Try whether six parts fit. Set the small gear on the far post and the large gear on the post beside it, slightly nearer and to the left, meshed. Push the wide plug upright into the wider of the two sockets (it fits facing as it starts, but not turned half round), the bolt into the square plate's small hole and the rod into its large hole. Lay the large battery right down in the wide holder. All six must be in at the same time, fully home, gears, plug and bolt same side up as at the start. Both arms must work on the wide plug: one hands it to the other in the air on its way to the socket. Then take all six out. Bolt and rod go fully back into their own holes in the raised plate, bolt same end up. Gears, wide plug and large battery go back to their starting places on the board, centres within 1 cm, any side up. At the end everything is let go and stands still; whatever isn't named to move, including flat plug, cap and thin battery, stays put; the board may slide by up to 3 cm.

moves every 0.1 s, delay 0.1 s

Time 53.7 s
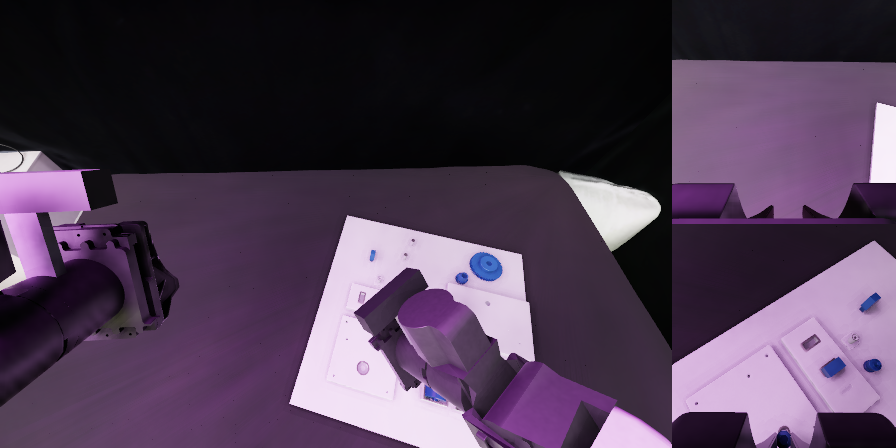C557 R522627271461579547577500563010 L450582282495567574600502504025

hold
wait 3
R499501500
R500502500499500500491
R500503500
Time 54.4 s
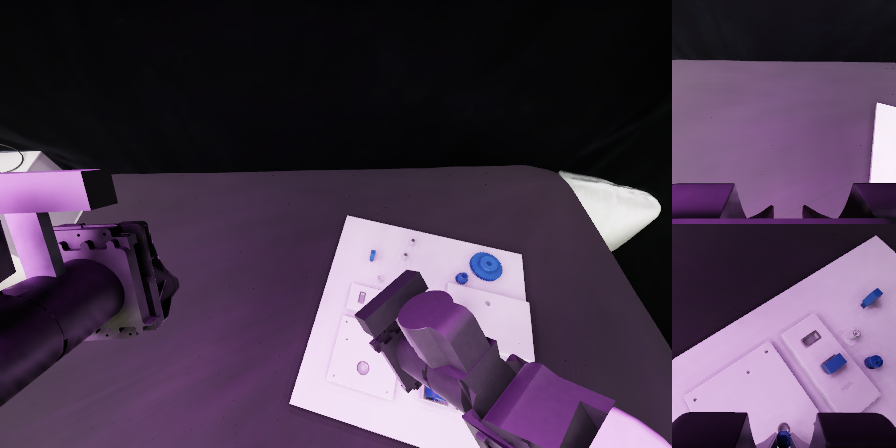C557 R522628271461579547577500563010 L450582282495567574600502504025

R499503500499500499491
R500503500
R500503500
R499502501499500500491
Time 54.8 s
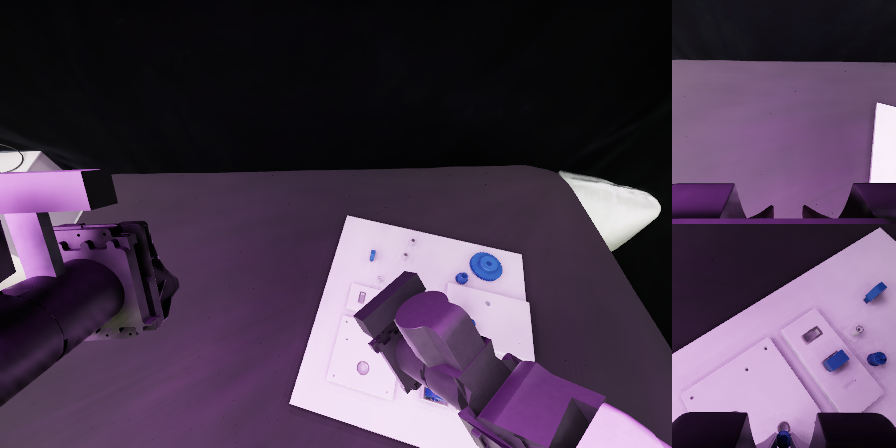C557 R522629271462580546577500563010 L450582282495567574600502504025

R499503500
R499503501
R499504501
R500505501
R500505500
R501505499501500501491
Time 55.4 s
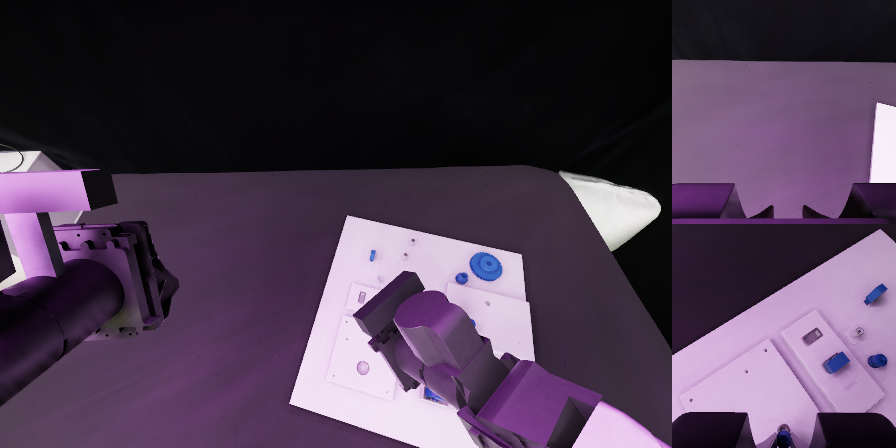C557 R522630271462580546577500564010 L450582282495567574600502504025

R501505499504500502491
R502504498505500504491
R503504495506500505491
R503501495507500506491
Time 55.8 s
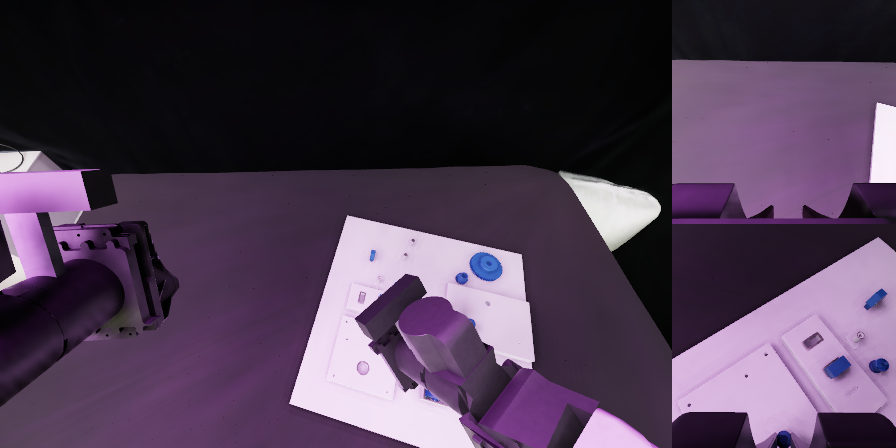C557 R521631272458575551577500564010 L450582282495567574600502504025

R503500495507500506491
R503500495504500504491
R503500495
R503502494
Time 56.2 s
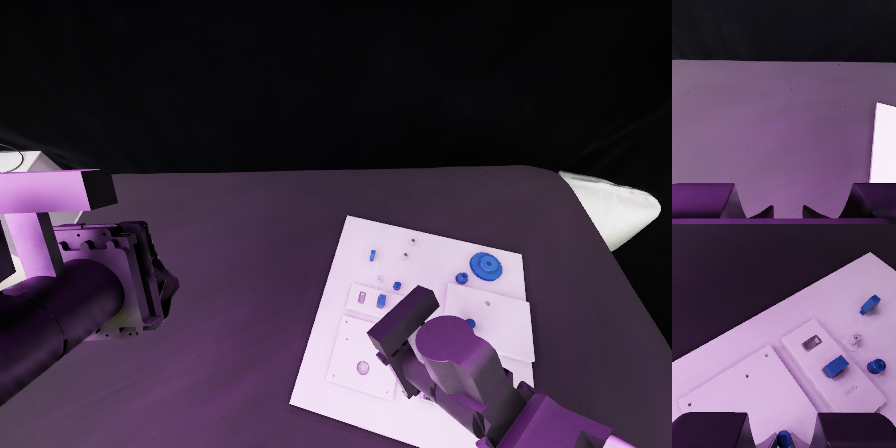C557 R522631271454569555577500564010 L450582282495567574600502504025

R503503494
R503505495
R503506495
R502506496
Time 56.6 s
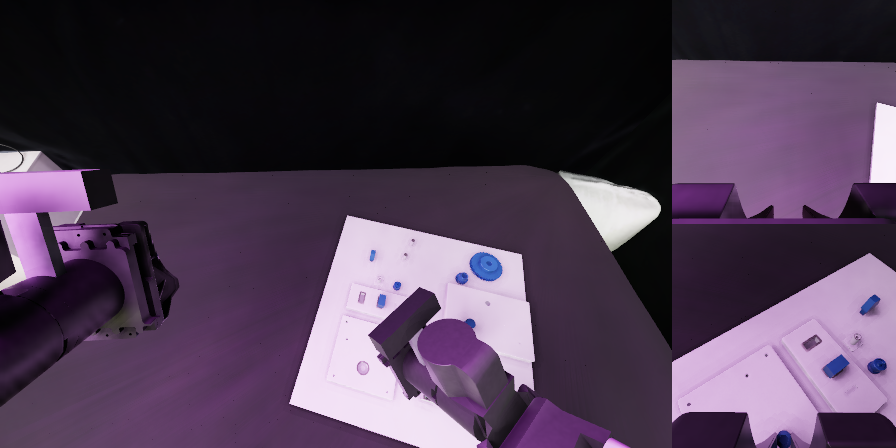C557 R522632271454569556577500564010 L450582282495567574600502504025

R501505497
R501504498
R500501499
hold
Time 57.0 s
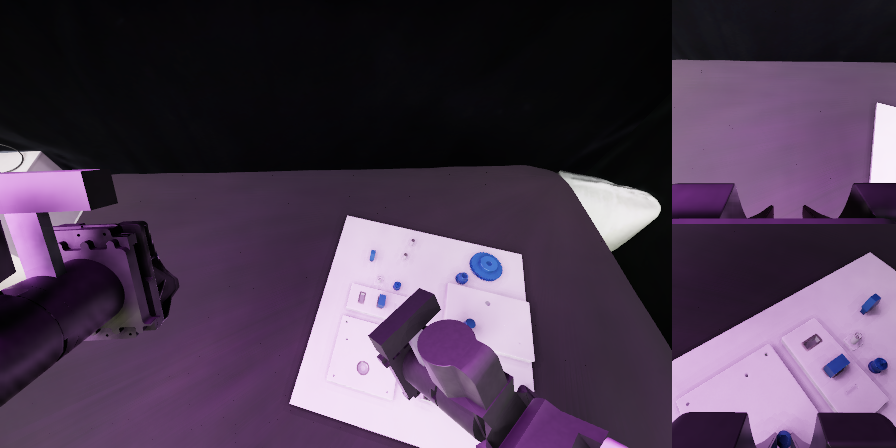C557 R522632271454569556577500564010 L450582282495567574600502504025

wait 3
R500500499499500499516
R500499500499500499516
R500499499500500500516
R498496502
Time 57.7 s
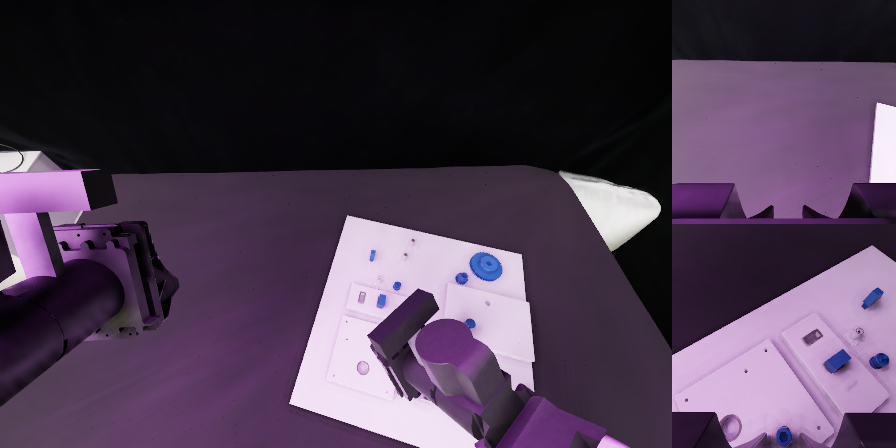C557 R522633271455571554577500564026 L450582282495567574600502504025

R498486502503500503500
R498478501505500504500
R502470497505500504500
R504463496506500505500
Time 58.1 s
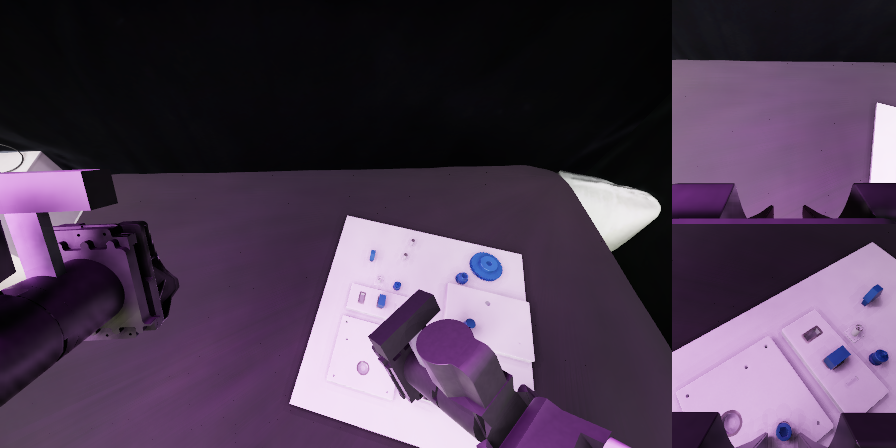C557 R523631270455571555577500564026 L450582282495567574600502504025

R514461500507504505500
R523462505507507504500
R532467513507511504512
R536472517508514504512
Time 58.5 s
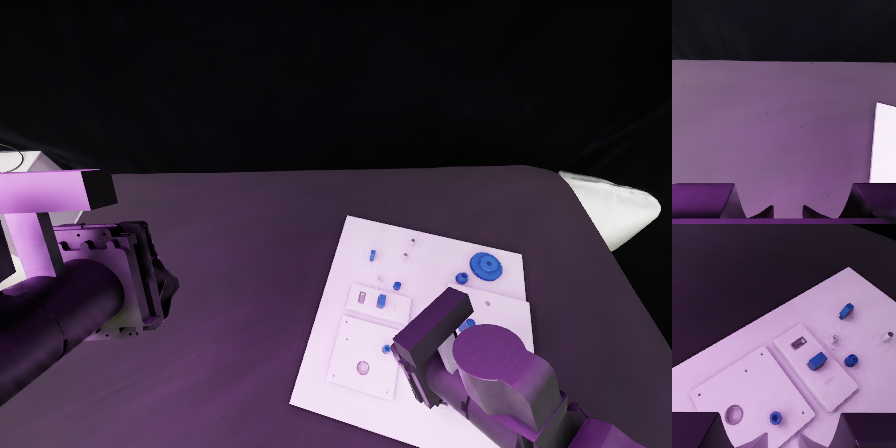C557 R529620270455565561581500559031 L450582282495567574600502504025

R535476519509514504506
R535478520509514505500
R537481520510514505500
R535484518509513504500
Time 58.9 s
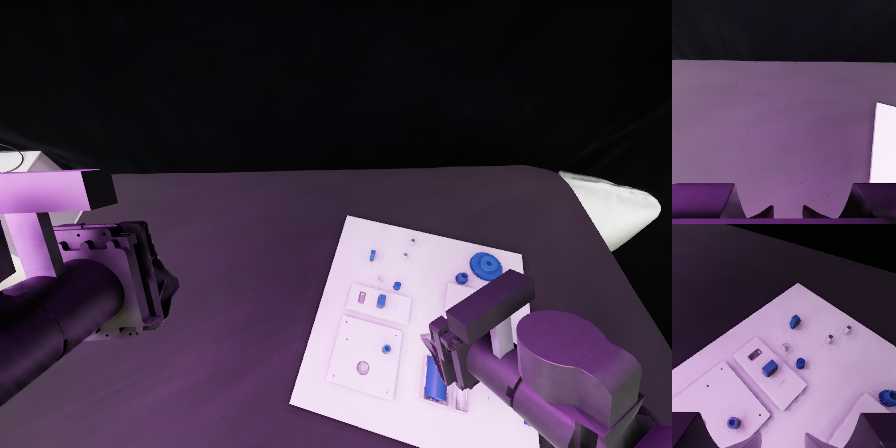C557 R541614277464560572589500545037 L450582282495567574600502504025

R533485519510513505500
R533483523512513505500
R523484519511510505500
R517493516508507503500
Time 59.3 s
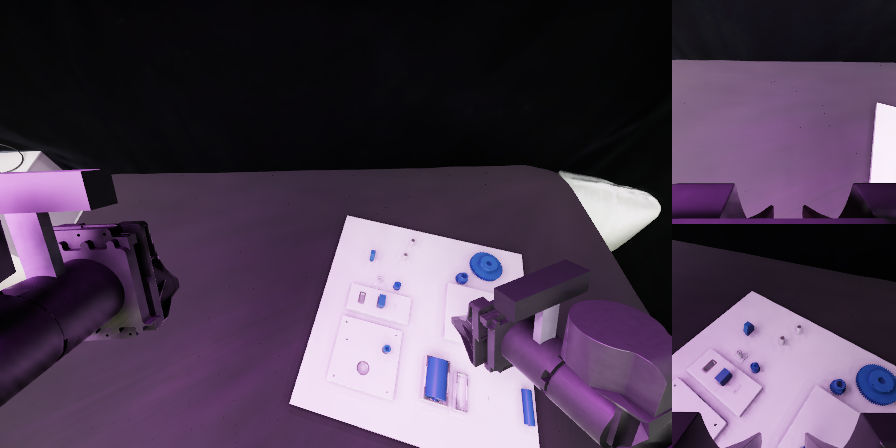C557 R553613282475557579595500530037 L450582282495567574600502504025

R512501513505506502500
R508509510502504502500
R506515506499503501500
R502516502498501500500
